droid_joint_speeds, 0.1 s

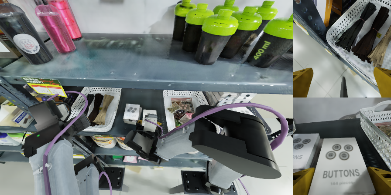R joints 71 103 35 15 64 53, 242 21 53, 93 -4 -35, -6 -100 -5, 78. L joints 39 35 32 -45 0 0, 163 366 136, 51 43 -75, 64 -77 0, 93. Camera -57 27 584, 67 2 -74, 4 -100 0

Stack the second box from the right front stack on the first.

[-0.01, 0.07, 0.00, 0.10, 0.01, -0.07, 0.54, 0.00, 0.00, 0.00, 0.00, 0.00, 0.00, 0.00]
